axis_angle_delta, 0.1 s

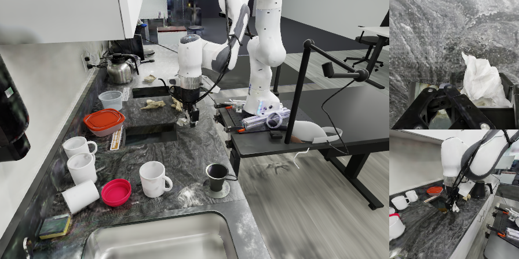R 420 288 67, 1 0 -100, -21 98 0, 59. Camera 518 1109 594, -12 -82 -57, -99 14 -1

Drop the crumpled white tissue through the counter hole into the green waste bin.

position: 4.9 -1.3 1.7; rotation: 0.00 0.19 -0.98 2.5; gripper: 1.9
